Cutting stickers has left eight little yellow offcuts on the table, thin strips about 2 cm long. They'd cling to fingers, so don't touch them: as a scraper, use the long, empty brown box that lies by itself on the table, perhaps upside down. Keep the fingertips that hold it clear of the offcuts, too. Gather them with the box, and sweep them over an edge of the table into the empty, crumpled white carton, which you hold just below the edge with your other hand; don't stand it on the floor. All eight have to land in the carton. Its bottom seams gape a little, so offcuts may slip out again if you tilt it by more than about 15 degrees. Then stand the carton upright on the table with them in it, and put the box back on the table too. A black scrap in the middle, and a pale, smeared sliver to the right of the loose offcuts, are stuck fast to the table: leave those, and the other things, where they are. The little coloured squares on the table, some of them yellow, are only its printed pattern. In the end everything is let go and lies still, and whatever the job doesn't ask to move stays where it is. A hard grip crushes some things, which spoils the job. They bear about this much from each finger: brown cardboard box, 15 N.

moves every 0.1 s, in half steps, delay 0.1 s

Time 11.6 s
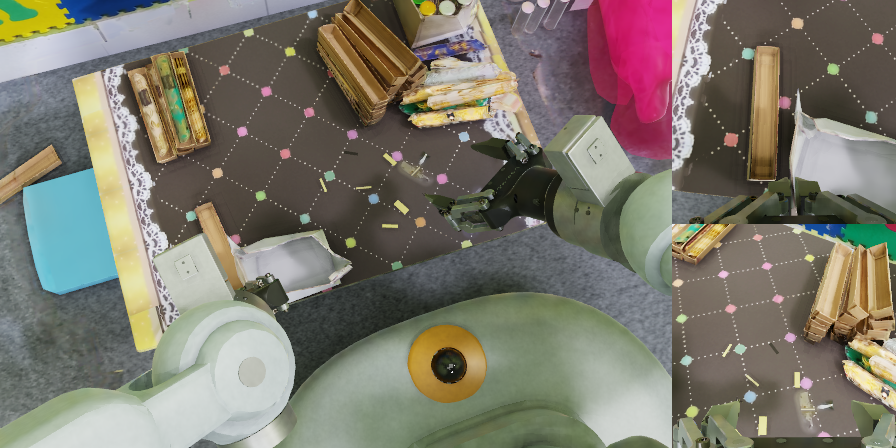C576 R528677311454579541566499575078e653625274 L473688277493594532589492545005e415576204

R453510491499498498492 L471502461500502500500
R444516485499500498492 L466502450
R429520478499498498494e425530532 L458506434
R455516487e451502538 L476504458
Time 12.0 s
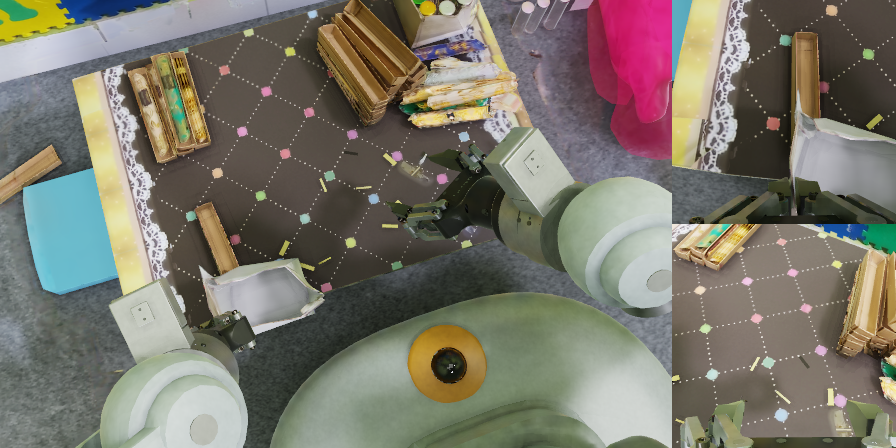C576 R517680309455580540566499575071e641630280 L465688268493594533590492544005e415574188

R454512490499498498495 L476504458
R446516484 L470502448
R433518476 L460506433
R456514484e448496533 L476504458
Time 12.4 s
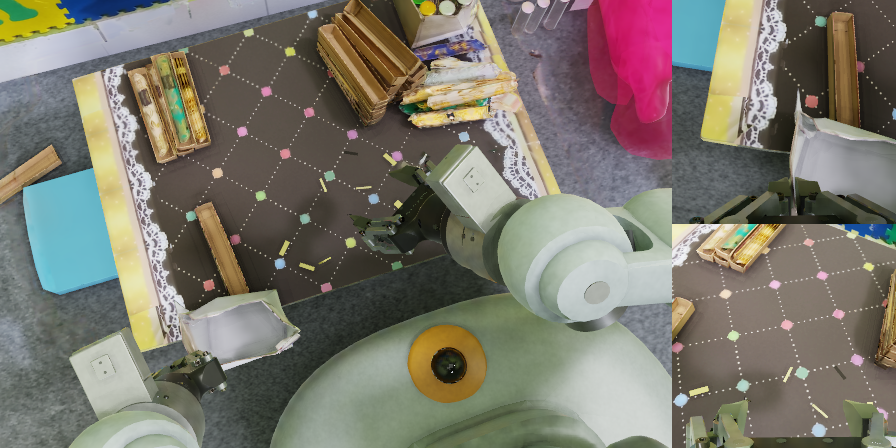C576 R507683305455580539565499576067e630633285 L459689258493594533590492543005e418573171

R455514487e446488541 L476504458
R446516488502500496500 L470504448
R434520477 L460506433
R456514484e445492525 L475504456
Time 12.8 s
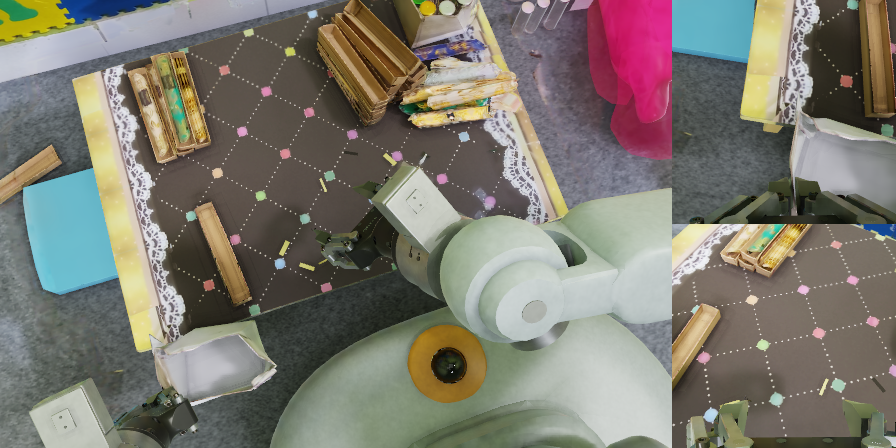C576 R496686301456581539565499576067e618634289 L452689249493594533590492543005e425571155

R455514487499502498492e444484531 L489502483e506484491
R444516489503500498492 Le494486509
R429518478500500500494
R459516486e448490516
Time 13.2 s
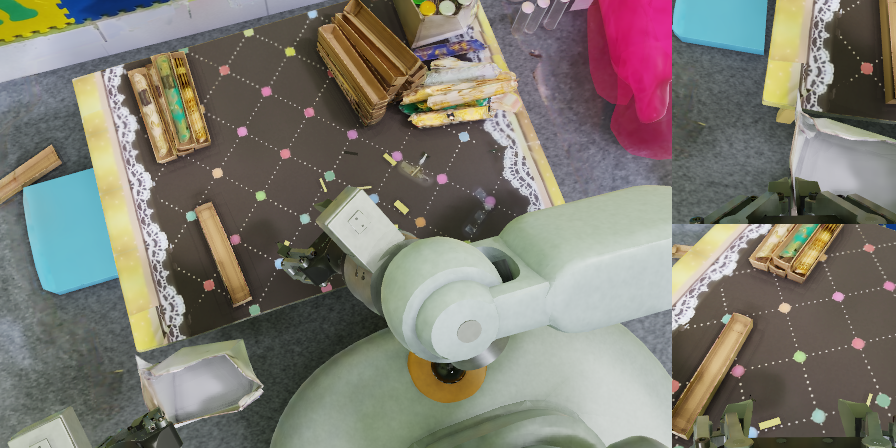C576 R485689298456581539566499575060e605634292 L450690244493594532589492544005e428569150

R459516486499502498495e446484517
R448518491502500496495
R442520482
R461516488500502500500
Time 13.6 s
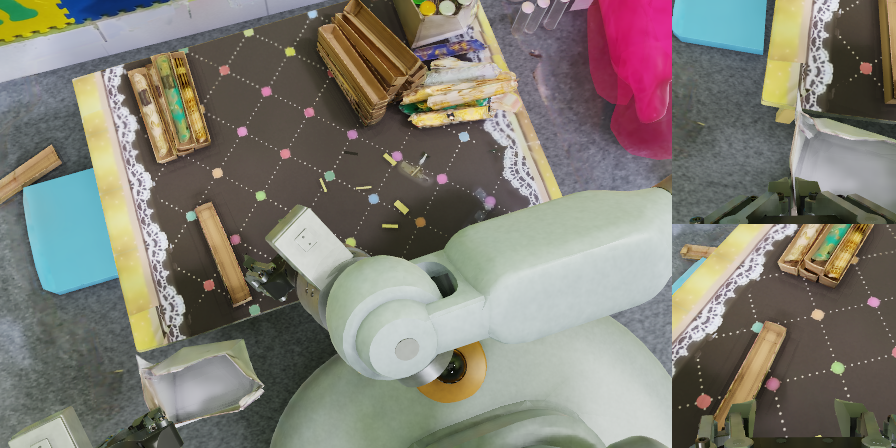C576 R475692294457582539566499575055e593634293 L450690245493594532589492544005e428569150

R471518493500506500500
R475522495499508498500e459496496
R478522493499508498500e460494498
R481514501502506499500
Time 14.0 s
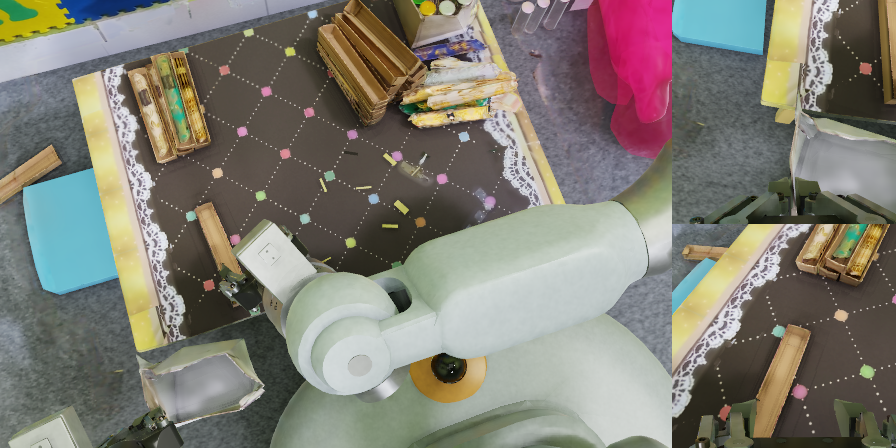C576 R469696292459582540569500572055e585635291 L450690245493594532589492544005e428569150

R486512500502506499500
R488510501
R491510497500504500500
R491510497
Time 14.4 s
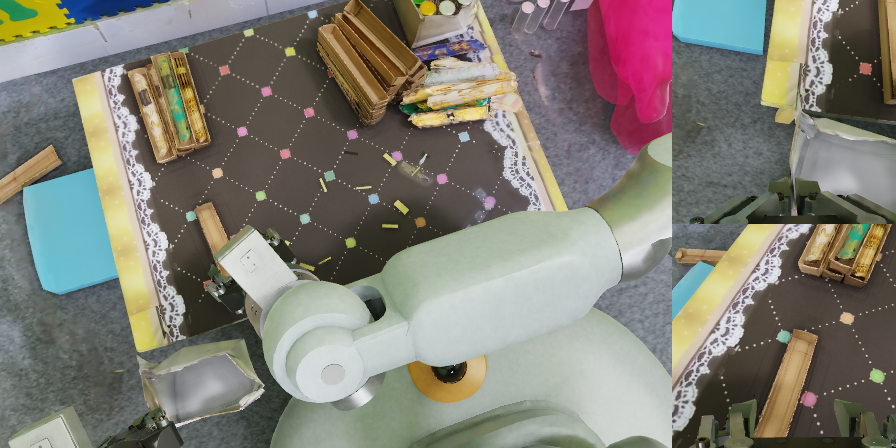C576 R466698292461582542572499569055e581635290 L450690245493594532589492544005e428569150

R492510496
R493510497500504500500
R493508497
R497504495
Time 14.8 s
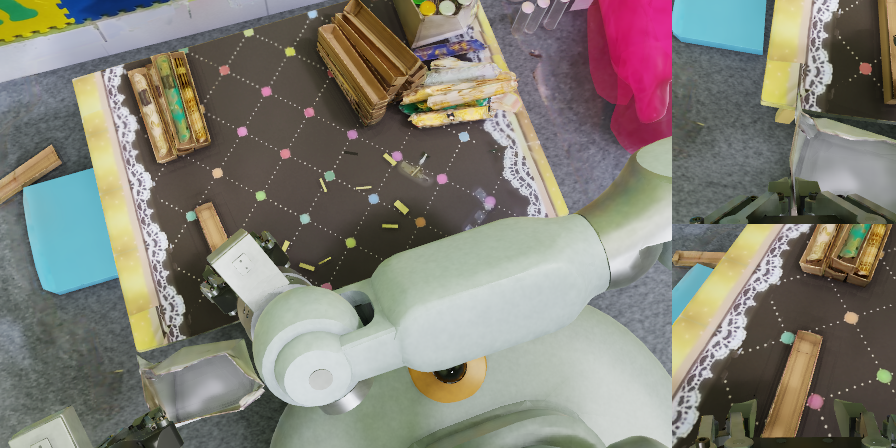C576 R464699292461582542573500568055e579635288 L450690245493594532589492544005e428569150

hold
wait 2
R498506501500502500495
R497512502500502500495
R497514502500502500494
